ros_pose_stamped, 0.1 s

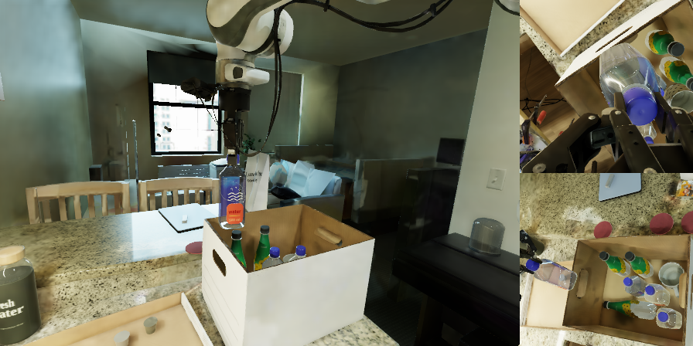R 549 239 463, -2 1 -100, 83 -56 -2, 30. Camera -7 479 549, 86 -48 -19, -48 -87 4
pose: {position: {x: 0.5493, y: 0.2392, z: 0.4625}, orientation: {x: -0.883, y: -0.469, z: 0.005, w: 0.007}}
gripper: {position: 0.0305}

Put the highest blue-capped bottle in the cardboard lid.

pose: {position: {x: 0.5494, y: 0.3239, z: 0.4586}, orientation: {x: -0.862, y: -0.507, z: 0.004, w: -0.002}}
gripper: {position: 0.0000}
